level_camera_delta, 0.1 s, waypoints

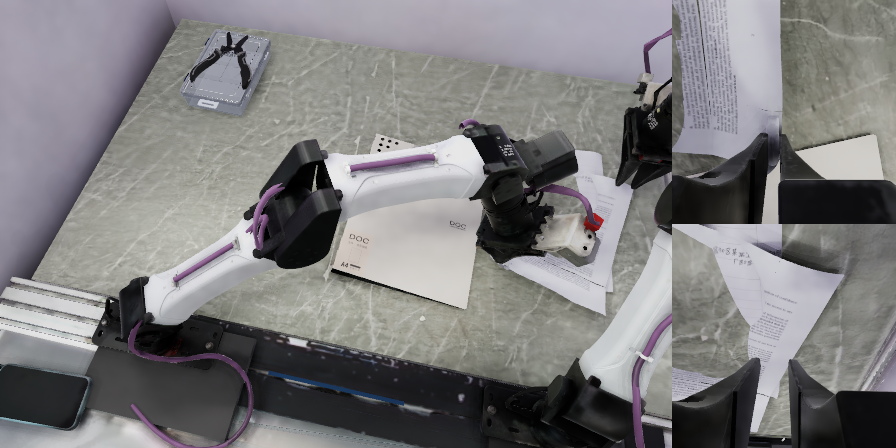R 514 639 433, 0 100 5, 98 1 -22, 23. L 278 658 292, 48 83 -28, -51 1 -86, 8. Camera 717, 0 88 47, 100 0 0

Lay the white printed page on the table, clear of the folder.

R500500499500499501501 L493493495497503500492
